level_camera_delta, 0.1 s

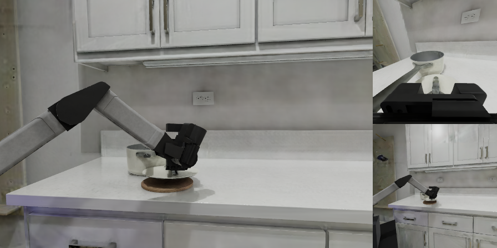R -54 200 866, -29 10 95, 96 7 28, 19. Camera 270, 0 6 100, 100 1 0

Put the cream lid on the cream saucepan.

R503481498504498495481
